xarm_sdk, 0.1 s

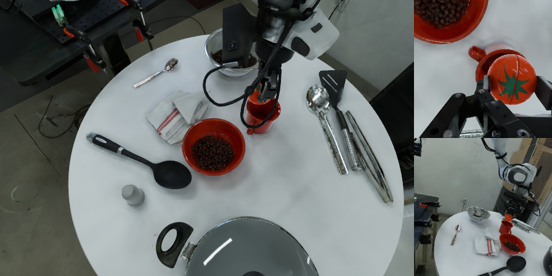R 682 59 154, 1 1 -100, -63 78 1, 52. Camera 812 -285 579, -30 34 -89, 75 67 0
arm.set_servo_cartesian([681.9, 59.4, 153.7, 179.6, 0.9, -140.9])
arm.set_gripper_position(531)

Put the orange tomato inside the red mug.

arm.set_servo_cartesian([696.0, 67.9, 141.0, 179.9, -0.1, -142.4])
arm.set_gripper_position(123)
